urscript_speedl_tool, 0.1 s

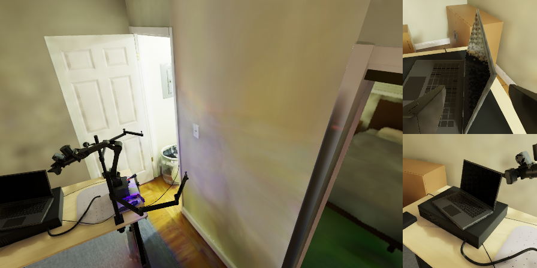R -1077 909 1169, -90 35 -25, -26 0 96, 61. Camera 1167, 0 47 88, 100 0 0

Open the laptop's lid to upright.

speedl(in_tool([0.042, 0.002, -0.045, -0.02, -0.19, 0.01]), a=5)
rq_move(0)
